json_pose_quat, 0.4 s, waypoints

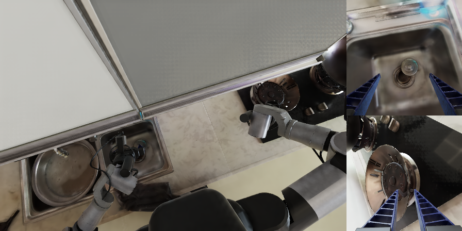R 321 -590 115, 14 -72 -68, -56 51 -65, 33. L 385 154 42, 57 -9 -82, -16 -99 0, 98. Camera 200 -23 967, 28 -10 -95, -32 -95 0
{"right": {"position": [0.321, -0.590, 0.115], "rotation": [0.056, 0.298, -0.867, 0.396], "gripper": 0.033}, "left": {"position": [0.385, 0.154, 0.042], "rotation": [0.024, 0.950, -0.079, 0.302], "gripper": 0.098}}

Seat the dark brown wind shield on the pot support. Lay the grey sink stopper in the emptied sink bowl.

{"right": {"position": [0.318, -0.565, 0.179], "rotation": [0.055, 0.298, -0.867, 0.396], "gripper": 0.070}, "left": {"position": [0.385, 0.155, 0.042]}}
